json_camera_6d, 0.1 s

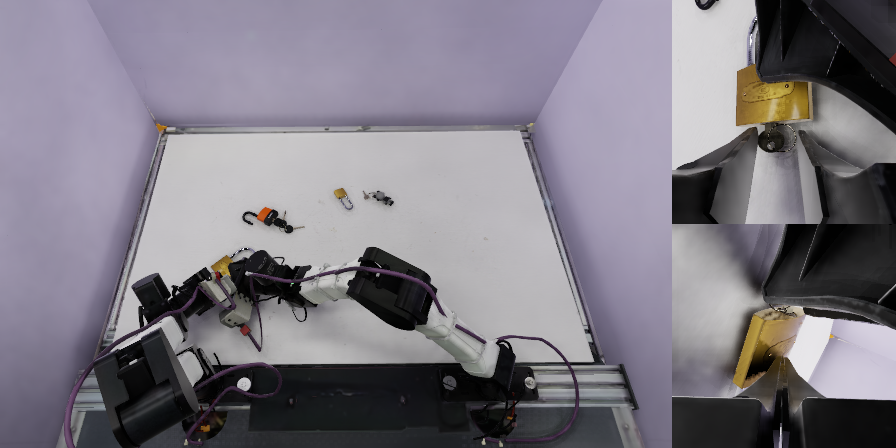R -260 112 1016, -84 7 54, -49 -53 -69, 0. L -295 140 1002, 46 -41 79, 56 82 10, 29. Camera 953, -2 -51 -86
{"right": {"position": [-0.260, 0.112, 1.016], "rotation": [-0.244, 0.844, -0.478, -0.490, -0.533, -0.690], "gripper": 0.000}, "left": {"position": [-0.295, 0.140, 1.002], "rotation": [0.690, -0.392, -0.609, 0.557, 0.824, 0.101], "gripper": 0.029}}

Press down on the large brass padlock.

{"right": {"position": [-0.255, 0.122, 1.023], "rotation": [-0.226, 0.838, -0.497, -0.531, -0.534, -0.658], "gripper": 0.000}, "left": {"position": [-0.299, 0.139, 1.003], "rotation": [0.608, -0.516, -0.603, 0.607, 0.792, -0.066], "gripper": 0.046}}
